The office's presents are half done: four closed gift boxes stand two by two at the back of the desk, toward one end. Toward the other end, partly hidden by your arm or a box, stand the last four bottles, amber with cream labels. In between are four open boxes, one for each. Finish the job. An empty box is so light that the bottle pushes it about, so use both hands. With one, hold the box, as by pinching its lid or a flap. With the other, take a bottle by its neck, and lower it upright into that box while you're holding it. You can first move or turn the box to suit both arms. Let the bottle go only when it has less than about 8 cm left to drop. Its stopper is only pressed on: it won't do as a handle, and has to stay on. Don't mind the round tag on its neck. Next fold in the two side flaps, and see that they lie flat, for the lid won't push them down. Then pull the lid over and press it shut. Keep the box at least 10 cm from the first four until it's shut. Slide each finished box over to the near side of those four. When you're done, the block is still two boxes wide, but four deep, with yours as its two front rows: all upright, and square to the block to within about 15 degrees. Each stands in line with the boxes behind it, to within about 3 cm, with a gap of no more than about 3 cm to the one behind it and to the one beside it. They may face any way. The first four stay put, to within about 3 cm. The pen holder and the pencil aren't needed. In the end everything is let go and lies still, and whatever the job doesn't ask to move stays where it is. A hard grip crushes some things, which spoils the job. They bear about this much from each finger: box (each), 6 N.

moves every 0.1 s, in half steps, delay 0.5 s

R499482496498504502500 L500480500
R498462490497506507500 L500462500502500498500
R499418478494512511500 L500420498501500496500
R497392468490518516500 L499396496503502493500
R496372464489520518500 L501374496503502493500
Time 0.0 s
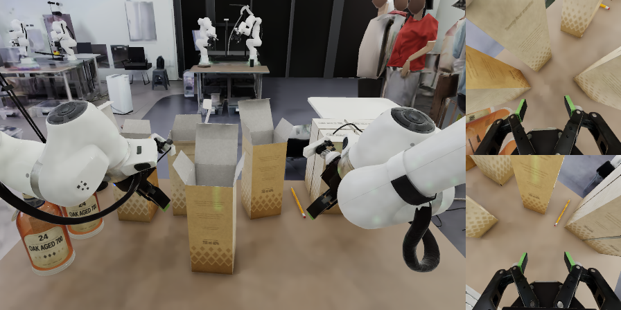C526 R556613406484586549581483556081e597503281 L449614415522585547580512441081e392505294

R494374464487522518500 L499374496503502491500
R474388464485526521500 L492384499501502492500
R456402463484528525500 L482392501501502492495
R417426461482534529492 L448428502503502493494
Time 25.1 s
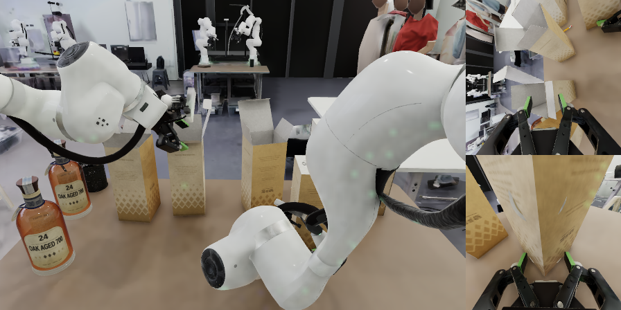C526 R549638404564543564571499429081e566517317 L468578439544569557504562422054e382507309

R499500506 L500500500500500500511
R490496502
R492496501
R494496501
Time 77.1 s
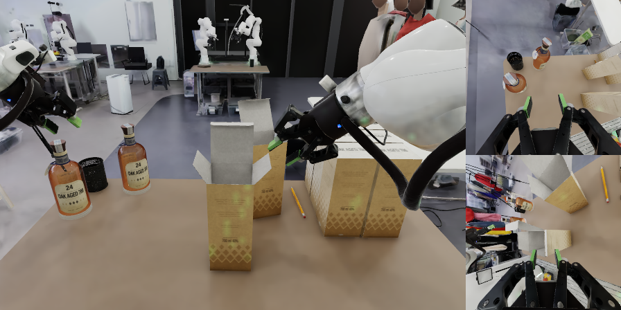C526 R524569394439570537575567497042e628509275 L393568431527580554596475490059e378509277

L485510508505500505500
L492504501
Le508498501
Le511498502
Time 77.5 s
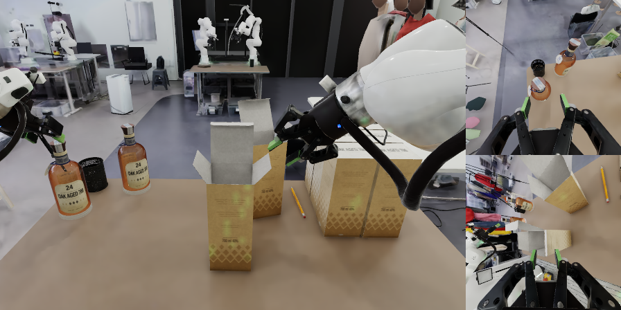C526 R524569394439570537575567497042e628509275 L376581438508573568600496493066e380507282

hold
hold
hold
hold
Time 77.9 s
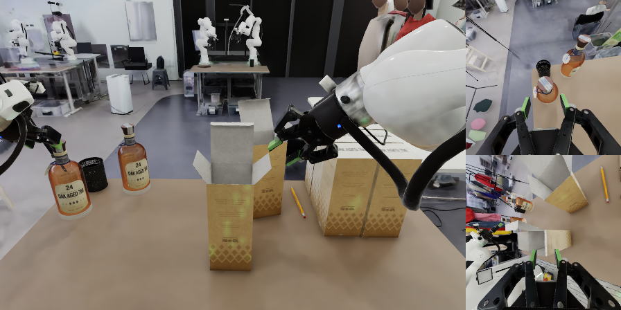C526 R524569394439570537575567497042e628509275 L373584439505571570600500494066e380507286

hold
hold
hold
hold
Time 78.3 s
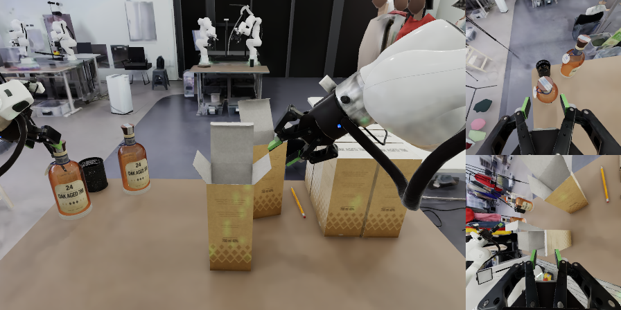C526 R524569394439570537575567497042e628509275 L373584439505571570600500494066e381506286

R493508505 L501514504
R485516508 L501528506
R472530517500498500500 L501544520
R465536522 L502550528
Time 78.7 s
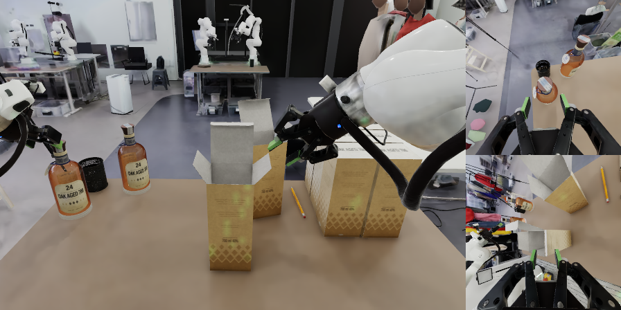C526 R524569394439570537575567497042e628509275 L373584439505571570600500494066e381506286

R465536524 L504548536500500500495
R469530521 L504540540500500500495
R482516511 L501526532502500500492
R493504507 L500518524502500500495
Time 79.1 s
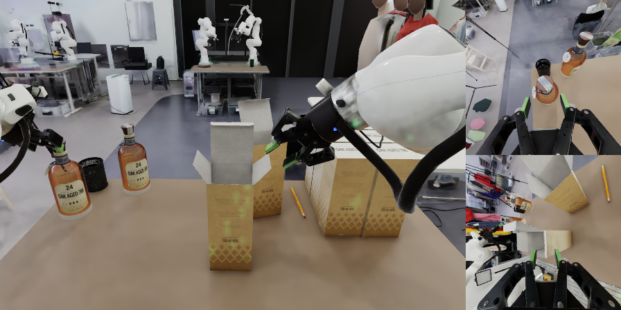C526 R522571395439570537575566497042e626508277 L373588440505571570600500494066e381506290

R500498502500498502460 L500510510500500500460
R500498500500498502460 L499506508500500500460
R500498498498500500462 L500502502500500500460
R500498498500500500471 L500502500500500500460
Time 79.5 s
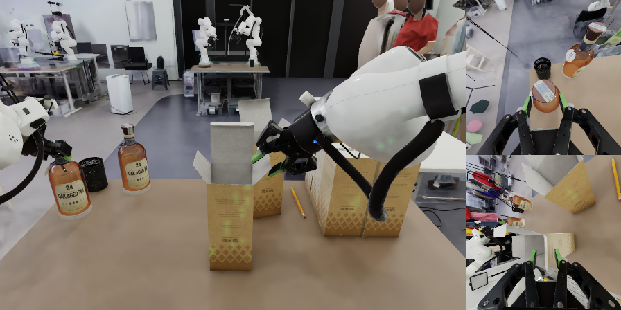C526 R515579399439570537575566497042e620506285 L374597447504571570600500494060e380506301

R500498500500500500481 L498500500500500500464
R500500500500500500490 L498500500500500500466
L500500500500500500466
L500500500500500500466
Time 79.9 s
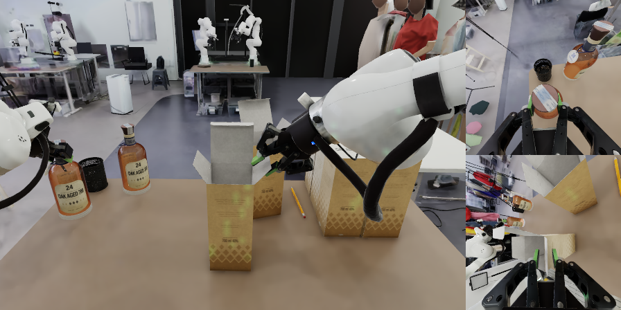C526 R515579399439570537574567498024e620506287 L374599449504571570600500494041e380506305

hold
R500500500499500504497 L502490500
R500502500499500508497 L502480500
R502502500501498516497 L519452491
